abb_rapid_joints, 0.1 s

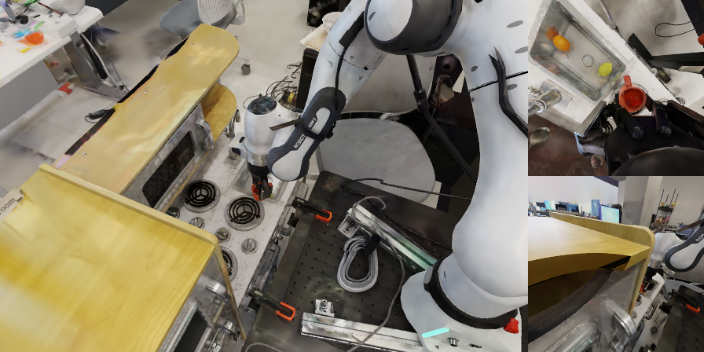R joints -46 53 20 -116 -48 162 -33, 509 -176 88, 1 3 -100, -71 70 2, 57. Camera 240 315 922, 27 -53 -80, -89 -45 -1
MoveAbsJ [-46.0,53.3,19.8,-115.9,-47.9,161.5,-32.9], vmax, fine, tool0;
g_MoveTo 56.8;

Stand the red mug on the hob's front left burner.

MoveAbsJ [-41.8,49.3,18.1,-121.1,-50.8,163.3,-28.1], vmax, fine, tool0;
g_MoveTo 17.1;
